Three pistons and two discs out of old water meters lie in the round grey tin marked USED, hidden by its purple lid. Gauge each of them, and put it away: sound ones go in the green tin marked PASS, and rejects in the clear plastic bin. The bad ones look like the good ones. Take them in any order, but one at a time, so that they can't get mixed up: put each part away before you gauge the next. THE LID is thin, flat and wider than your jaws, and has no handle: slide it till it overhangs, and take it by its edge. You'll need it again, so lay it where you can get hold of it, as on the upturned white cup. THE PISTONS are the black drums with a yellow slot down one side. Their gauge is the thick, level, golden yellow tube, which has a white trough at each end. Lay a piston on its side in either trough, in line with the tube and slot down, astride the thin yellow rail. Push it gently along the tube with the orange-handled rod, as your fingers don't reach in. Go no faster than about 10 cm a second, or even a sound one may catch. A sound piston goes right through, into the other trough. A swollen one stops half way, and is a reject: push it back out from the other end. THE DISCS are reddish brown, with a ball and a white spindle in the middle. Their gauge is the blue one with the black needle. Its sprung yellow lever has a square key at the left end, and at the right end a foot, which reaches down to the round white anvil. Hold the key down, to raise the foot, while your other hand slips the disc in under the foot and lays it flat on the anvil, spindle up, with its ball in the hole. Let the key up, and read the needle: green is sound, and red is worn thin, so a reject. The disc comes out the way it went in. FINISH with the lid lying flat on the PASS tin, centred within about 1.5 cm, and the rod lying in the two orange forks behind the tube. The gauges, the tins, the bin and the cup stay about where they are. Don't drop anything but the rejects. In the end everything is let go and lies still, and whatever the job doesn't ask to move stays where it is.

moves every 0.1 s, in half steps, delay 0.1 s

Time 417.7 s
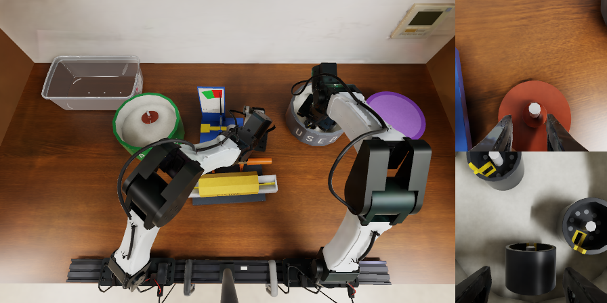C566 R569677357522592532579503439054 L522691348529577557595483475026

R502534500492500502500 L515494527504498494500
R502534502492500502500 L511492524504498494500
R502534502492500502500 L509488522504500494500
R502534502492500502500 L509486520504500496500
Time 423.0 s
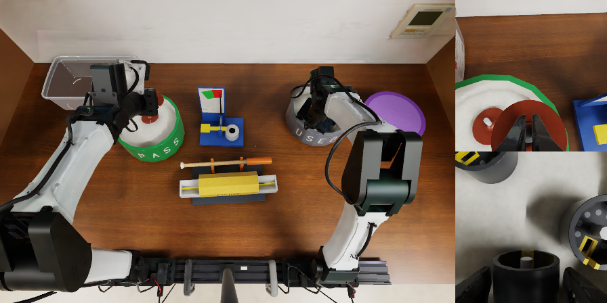C566 R570684357520594527579500439054 L443646358515568572599492487006

L443494531502502502495
L443498533502502502495
L446500539502502502495
L444506541502502502495
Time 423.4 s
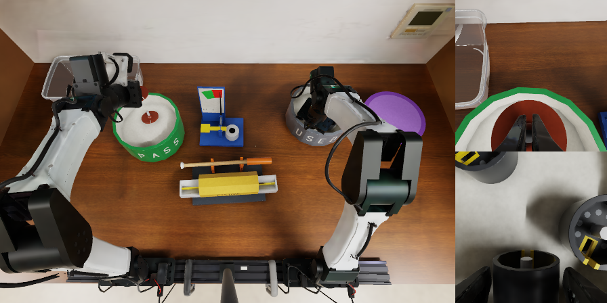C566 R570684357520594527579500439054 L431646365512567573599493490006

L444510543502502502495
L444512545504502504495
L446512549506502504495
L446514549506502504495
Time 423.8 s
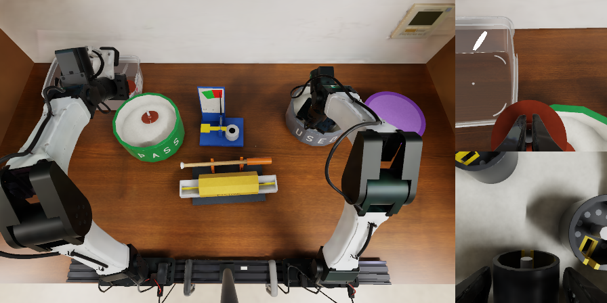C566 R570684357520594527579500439054 L420649373509567574600495493006

L448518548504500504495
L450522550504500504495
L452526550506500504495
L454530550506500504495
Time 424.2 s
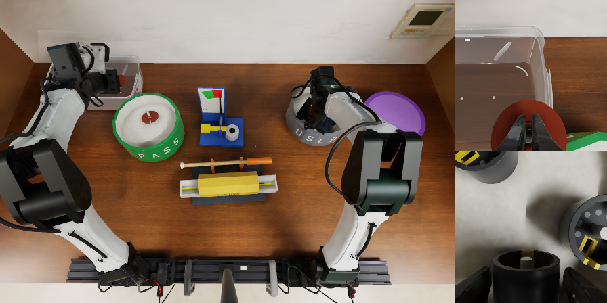C566 R570684357520594527579500439054 L409654381505566575600497495006

L456534550
L458536550504500502495
L464534548504500504495
L478524533
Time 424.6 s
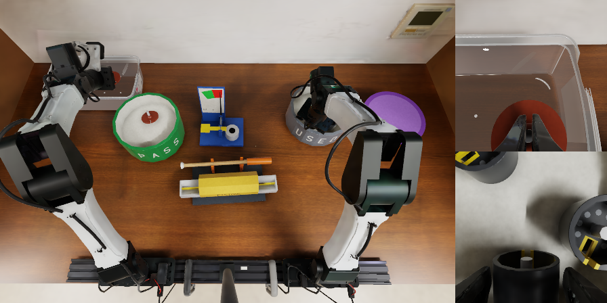C566 R570684357520594527579500439054 L402660389503564577600499497006

L483520527502500502495
L485514525
L483514523504500502495
L483516517
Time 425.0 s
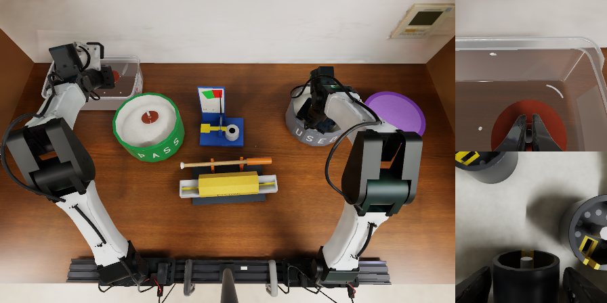C566 R570684357520594527579500439054 L398665395502563577600500498006

L488512511
L494510508
L498508508500500502495
L500512506
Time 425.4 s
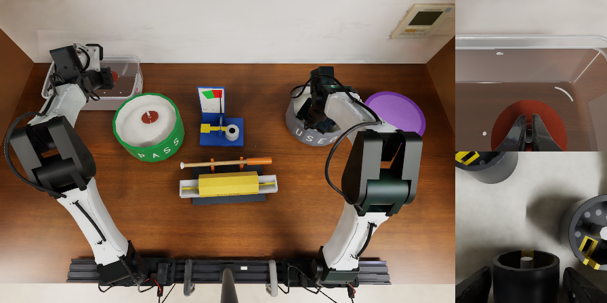C566 R570684357520594527579500439054 L395668397501563578600500499006

L498514506
L498516506
L500512504
L500506502
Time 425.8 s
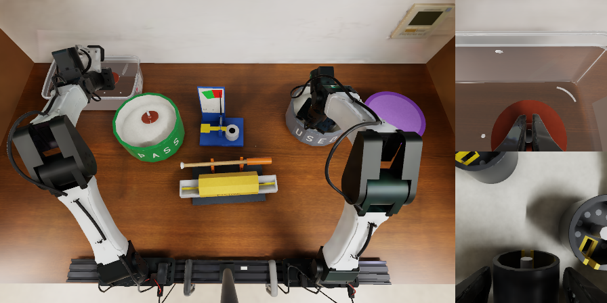C566 R570684357520594527579500439054 L395671398501563577600500499006

hold
hold
hold
L500500502498500500521
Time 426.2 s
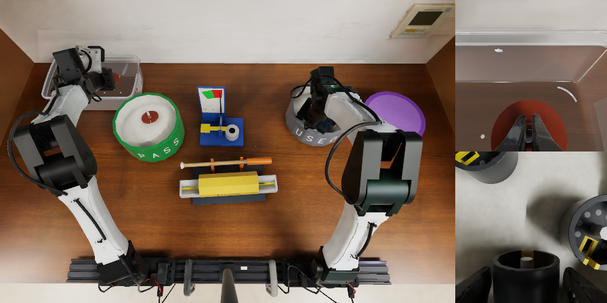C566 R570684357520594527579500439054 L395671398501563577600500499006

L500500502498500500521
L500500500498500500515
L502506496
L502502496
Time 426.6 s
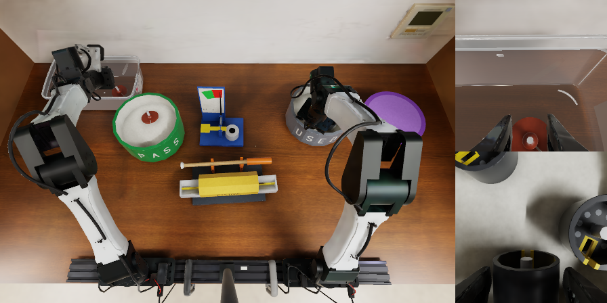C566 R570684357520594527579500439054 L395670399500563578600500499026

L502498498
L500480500504500502500
L500462502508500504500
L500444504510500504500
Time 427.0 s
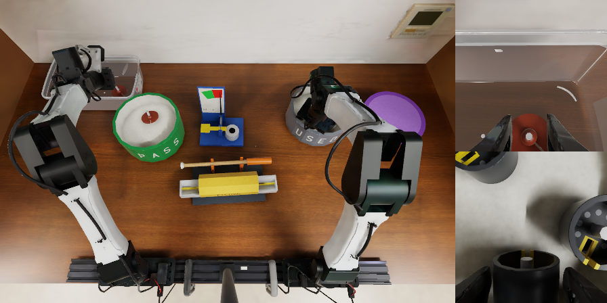C566 R570684357520594527579500439054 L395671398501564577600500499026

L500426504514500505500
L500416502512500503500
L502404498510500504500
L502404500510500504500
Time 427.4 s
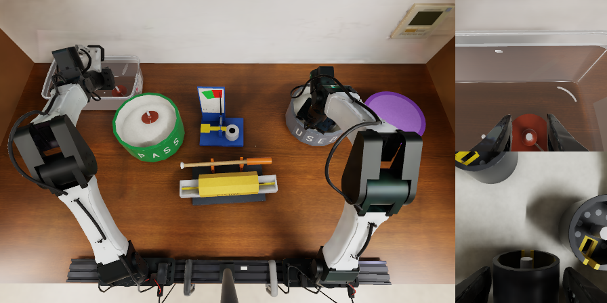C566 R570684357520594527579500439054 L395671398501564577600500499026

L500408502514500505500
L500416504514500505500
L502426502512500503500
L502428502512500503500
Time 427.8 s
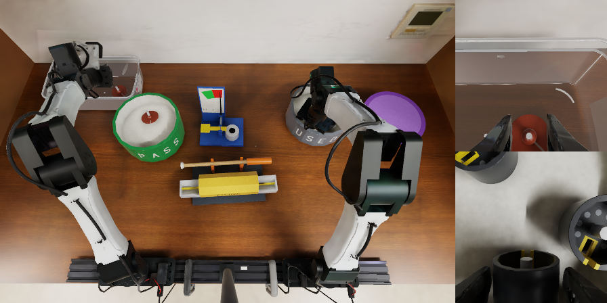C566 R570684357520594527579500439054 L395668398501564577600500499026

L500430500512500503500
L500436500510500504500
L502454500508500504500
L502482500
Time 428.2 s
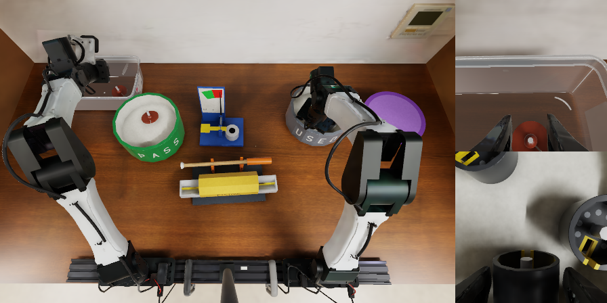C566 R570684357520594527579500439054 L395660398500561580600502499026

L500506500
L498514500
L500514500
L500514500
L500514500
L500514500
L500514500
L500514500
L500514500
L500514500
R500500500500500500478 L500514500
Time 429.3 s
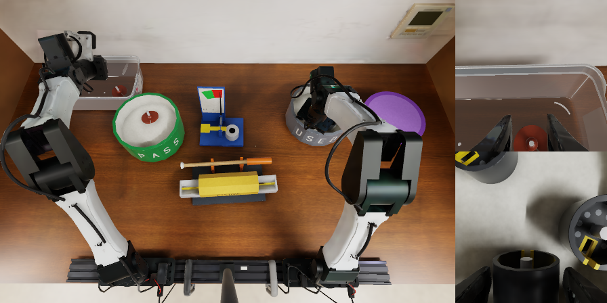C566 R570684357520594527579500439054 L395657398500559581600502499026

R500500500500500500478 L500512500
R500500500500500500489 L500514498
R500500500500500500489 L500514498
R500494500502500500489 L500514498
R500490500 L500514498
R500470502506500500490 L502514498
R500450502512500499490 L502512498
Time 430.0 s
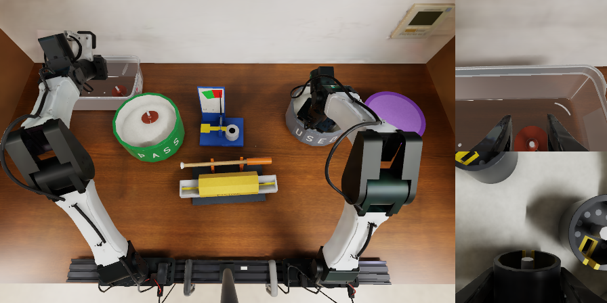C566 R570684357520594527579500439044 L395657398500559581600502499026

R500430502514492497490 L500510498
R502412504518484493490 L500506500
R498400504518470493490
R496400498514458491490
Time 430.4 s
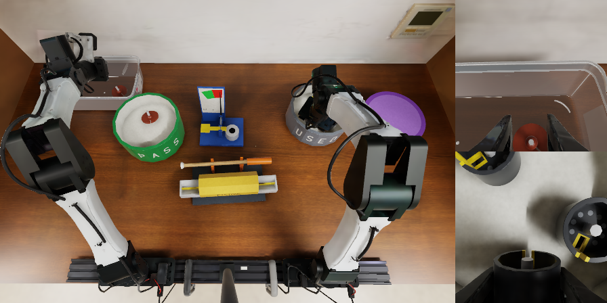C566 R570679356521593530581501442044 L395659398500560580600502499026

R489410486510450494490
R483422475506446496490
R472434465504442496490
R464442462504440498490
